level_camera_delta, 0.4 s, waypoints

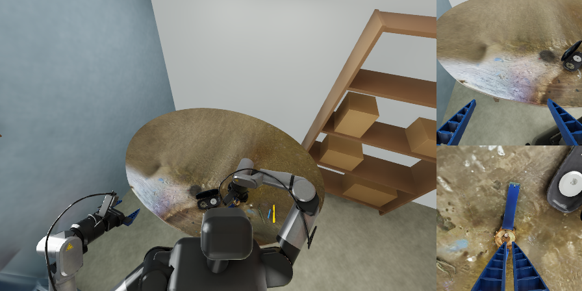R 104 997 430, -5 100 -6, -73 0 68, 8. L -412 827 321, 32 60 74, 92 -2 -39, 101. Camera 1039, 0 77 64, 100 0 0

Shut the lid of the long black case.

R456483551497522506492
